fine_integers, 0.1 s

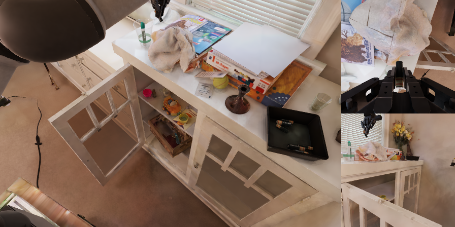R 856 18 596, 3 26 -97, -100 8 -1, 13. Camera 166 -397 993, 53 28 -80, 47 -88 0
85565,1773,59564,-19963,21507,2532,1321

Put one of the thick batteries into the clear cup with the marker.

87810,9254,57749,-18630,21952,3095,0
